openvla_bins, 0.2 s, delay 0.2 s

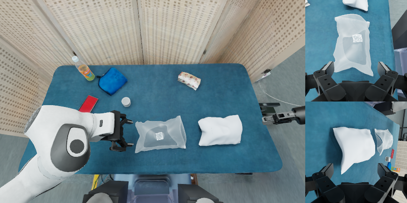R 537 96 612, -78 29 56, -63 -29 -72, 85. L -94 137 549, 57 29 76, 9 91 -41, 85. Camera 756, -1 -40 -92

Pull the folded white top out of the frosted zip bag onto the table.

128 128 128 128 128 128 255 128 128 128 128 128 128 254
